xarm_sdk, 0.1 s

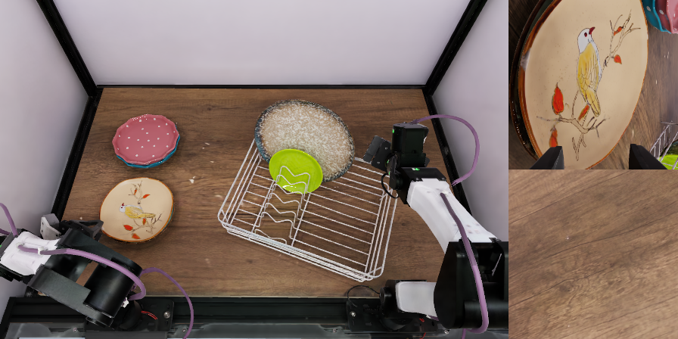R 365 -340 158, 72 -22 -66, -40 -90 -15, 88. L 179 391 107, 72 -32 -62, 55 -28 79, 29. Camera -178 7 935, 54 1 -84, 0 -100 -1
right.set_servo_cartesian([364.5, -339.7, 157.8, -167.4, -47.8, -33.4])
right.set_gripper_position(850)
left.set_servo_cartesian([178.7, 391.2, 106.9, 128.0, -1.4, 65.1])
left.set_gripper_position(283)

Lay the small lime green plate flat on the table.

right.set_servo_cartesian([364.7, -339.7, 158.0, -167.3, -47.8, -33.5])
left.set_servo_cartesian([192.7, 371.2, 176.9, 128.5, 0.7, 64.4])
left.set_gripper_position(687)
